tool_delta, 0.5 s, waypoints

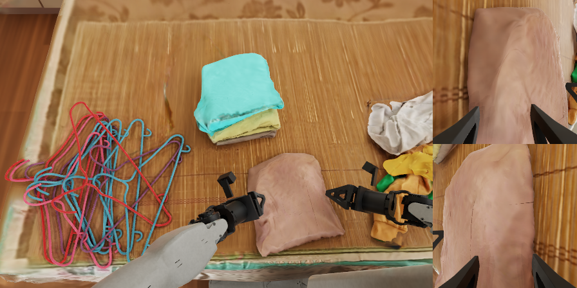R 366 862 240, -67 64 37, 71 70 6, 50. L 136 863 219, 62 63 47, 69 -72 6, 49. Base. Head 0 65. Camera 914, 3 91 42, 100 -3 0

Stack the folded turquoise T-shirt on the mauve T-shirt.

R514488460501501501501 L502506461500498499501 B500500500
